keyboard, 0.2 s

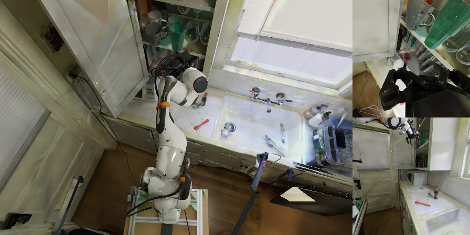R 22 837 752, -26 55 80, 81 -32 48, 89. Camera 1493, 1 89 45, 100 -1 0

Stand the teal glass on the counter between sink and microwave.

> d17 r39 w18 i3 e3 j8
